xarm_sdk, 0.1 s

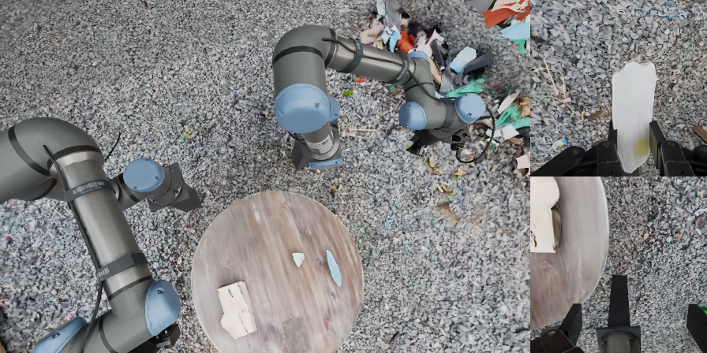R 454 -372 254, -21 1 -98, -6 -100 0, 87. L 229 594 64, 0 0 -100, 78 -63 0, 28. Camera 358 -32 1057, -21 8 -97, 37 93 0
right.set_servo_cartesian([453.8, -372.2, 253.8, 179.8, 12.3, -3.7])
right.set_gripper_position(846)
left.set_servo_cartesian([228.7, 594.3, 63.8, -179.9, -0.1, 50.9])
left.set_gripper_position(276)

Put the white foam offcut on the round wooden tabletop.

right.set_servo_cartesian([453.8, -372.1, 253.8, 179.7, 12.4, -3.6])
left.set_servo_cartesian([232.1, 591.2, 64.0, -179.9, 0.0, 50.7])
left.set_gripper_position(0)
